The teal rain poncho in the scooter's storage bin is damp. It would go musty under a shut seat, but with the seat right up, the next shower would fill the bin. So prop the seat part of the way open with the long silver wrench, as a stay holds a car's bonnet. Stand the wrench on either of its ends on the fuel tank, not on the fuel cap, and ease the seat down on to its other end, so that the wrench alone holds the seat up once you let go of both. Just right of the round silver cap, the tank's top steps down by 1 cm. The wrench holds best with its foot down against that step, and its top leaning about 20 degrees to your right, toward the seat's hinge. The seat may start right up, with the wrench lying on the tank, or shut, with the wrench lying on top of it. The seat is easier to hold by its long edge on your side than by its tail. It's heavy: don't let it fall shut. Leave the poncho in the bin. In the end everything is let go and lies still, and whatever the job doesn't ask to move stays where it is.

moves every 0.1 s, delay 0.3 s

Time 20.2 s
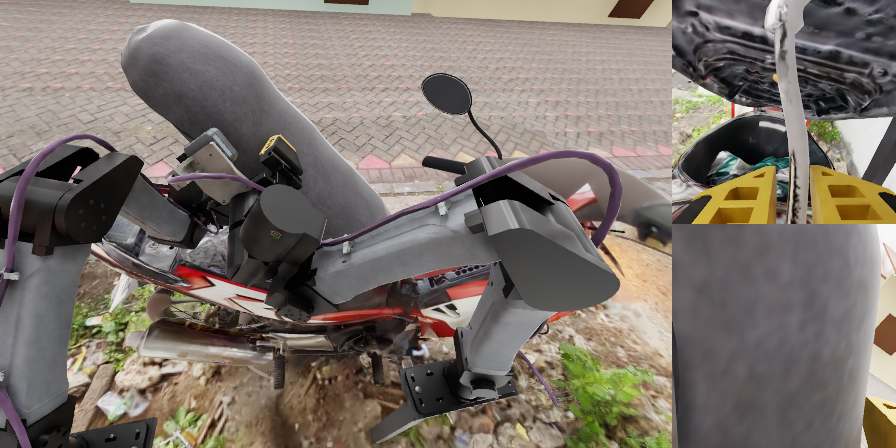C546 R472565343482485597579439505077 L475618365600500506506480402013

R493512501501502489500 L494506508500497501490
R494512501501502489500 L494506508500497501490
R495511501501502489500 L494506508500497501490
R495511501501502489500 L494506508500497501490
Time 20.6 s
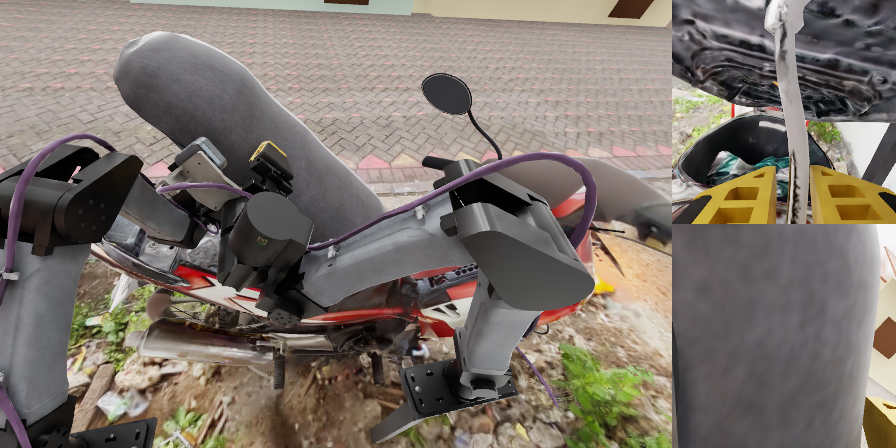C546 R469568343481486597577436505077 L475618365600500506506480402013

R494512501501502489500 L494506508500497501490
R493513501501502489500 L494506508500497501490
R491515501501502488500 L494506508500497501490
R492515502501501489500 L494506508500497501490
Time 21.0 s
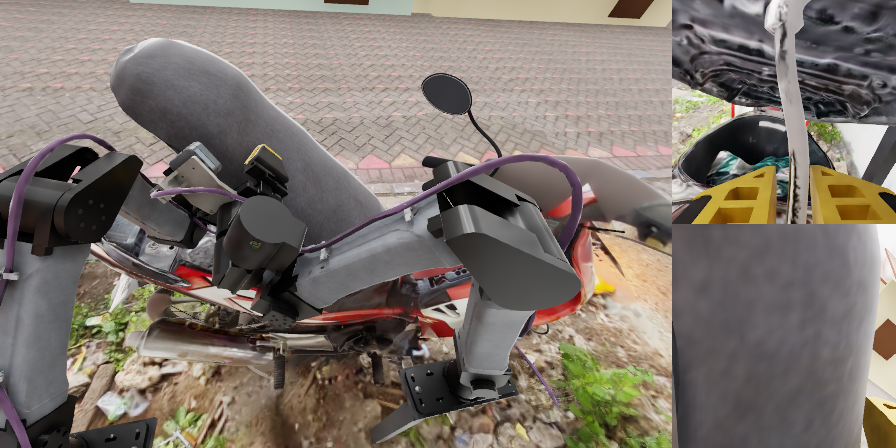C546 R467569343482486597576435505077 L475618365600500506506480402013

R492515502501500489500 L494506508500497501490
R492515501501499490500 L494506508500497501490
R492514501501499490500 L494506508500497501490
R492514501501499490500 L494506508500497501490
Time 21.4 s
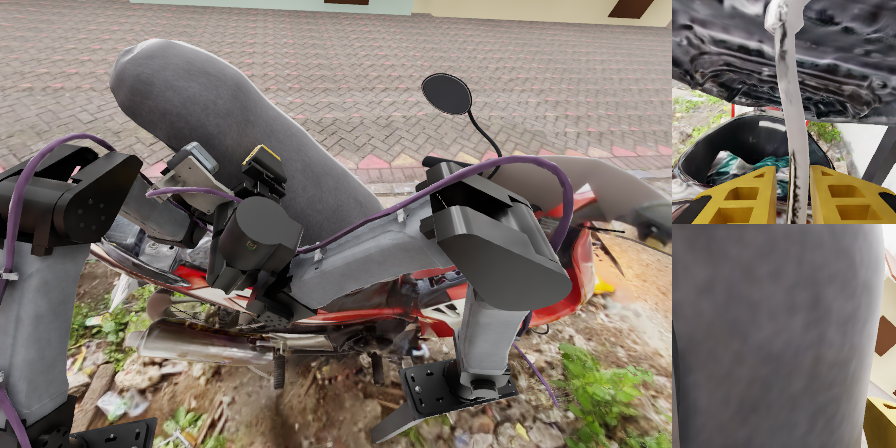C546 R467570343484486598575434503077 L475618365600500506506480402013

R492515501501499490500 L494506508500497501490
R493514501501499490500 L494506508500497501490
R493513501501499491500 L494506508500497501490
R493513501501499491500 L494506508500497501490
R494513501500499491500 L494506508500497501490
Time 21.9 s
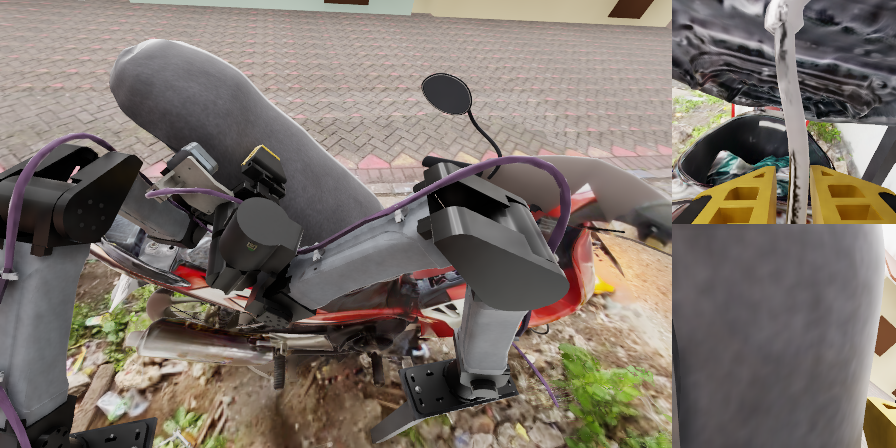C546 R467570343485486598575434502076 L475618365600500506506480402013

R494512501500498491500 L494506508500497501490
R494512501500498492500 L494506508
R494513501500498492500 L494506508
R496511498500498492517 L497503504500499500532
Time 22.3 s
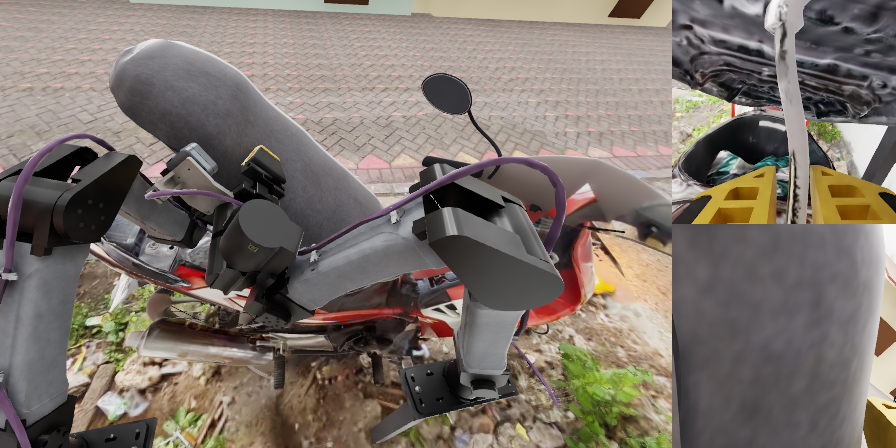C546 R467570343485485598575434502076 L475618365600500506506480402013

R498510496500498493517 L500500500500500500532
R499508496500498495510 L500500500500500500523
R500503496 L505499498
R498501489500495502500 L499493498503500500500
